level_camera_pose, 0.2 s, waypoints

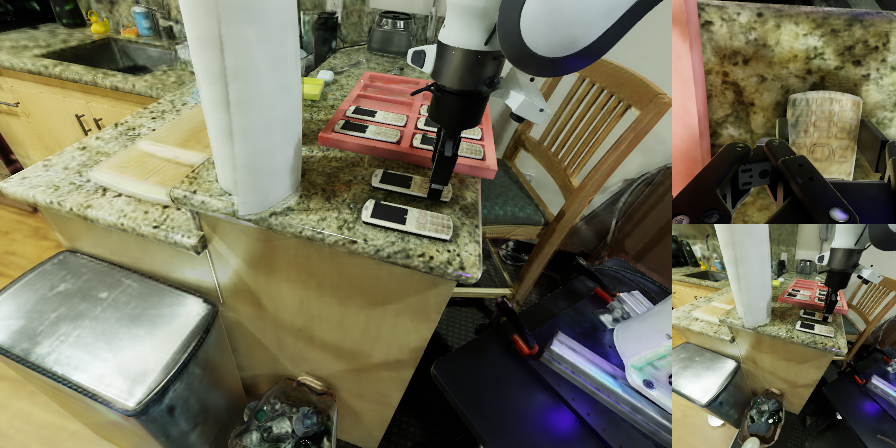R 185 313 462, 2 100 0, -28 0 -96, 54. Camera 335, 4 66 75, 100 -6 0
R546578365502600500472500404054

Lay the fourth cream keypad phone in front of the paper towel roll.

R547580364500600501472501404013
